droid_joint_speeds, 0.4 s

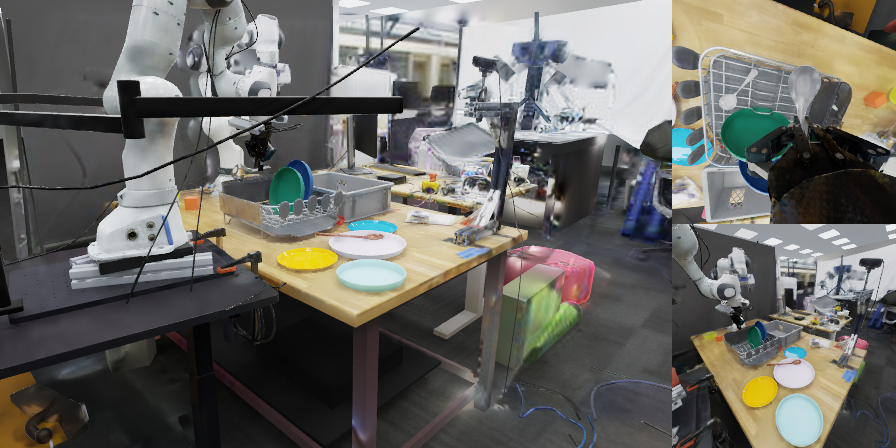R joints 12 18 26 -127 4 148 11, 443 371 221, -3 19 -98, -37 91 19, 13. Camera -220 -1120 476, 53 80 -28, 83 -56 0

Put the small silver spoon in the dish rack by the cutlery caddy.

[0.15, 0.27, -0.07, 0.14, -0.07, 0.15, 0.15, 1.00]
